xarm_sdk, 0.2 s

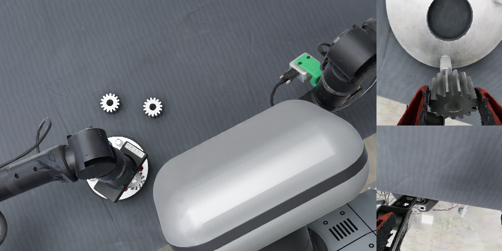R 180 -239 149, -15 6 -99, 11 -99 -7, 92. L 241 143 74, -18 -10 -98, 47 -88 0, 42. Camera 154 63 1029, 13 -7 -99, -47 -88 0
right.set_servo_cartesian([180.5, -239.1, 148.5, -175.7, 8.2, 7.1])
right.set_gripper_position(850)
left.set_servo_cartesian([240.5, 143.3, 74.4, 179.9, 11.5, 28.0])
left.set_gripper_position(385)

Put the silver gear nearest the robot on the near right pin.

left.set_servo_cartesian([239.6, 144.4, 71.5, 180.0, 11.7, 27.9])
left.set_gripper_position(215)
